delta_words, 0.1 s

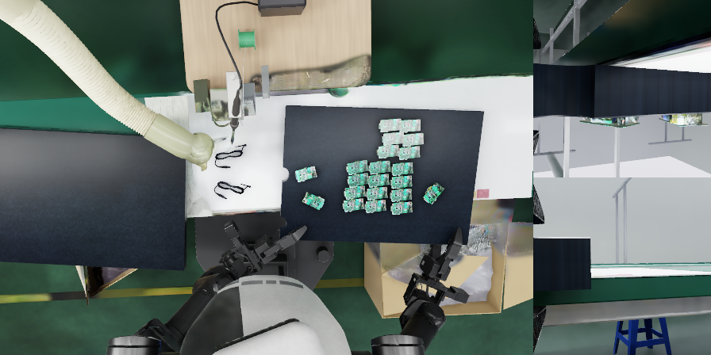R 563 1161 -339, 34 1 94, 0 100 -1, 66. L 115 1160 -332, 83 0 56, 0 -100 0, 66. Camera 1176, 0 99 -16, 100 0 0

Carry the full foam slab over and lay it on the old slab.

R right 3 up 3 away 2 tipaway 1 close 41 L left 1 down 1 away 2 ccw 1 close 41
